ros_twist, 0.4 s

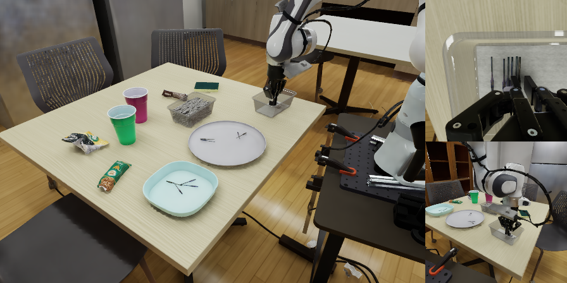R 441 -286 24, 0 0 -100, 32 95 0, 13. Camera 215 790 583, 35 -74 -58, -91 -42 -1

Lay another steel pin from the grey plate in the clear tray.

twist: {linear: {x: 0.000, y: 0.000, z: 0.000}, angular: {x: 0.00, y: 0.00, z: 0.00}}
gripper: {position: 0.010}
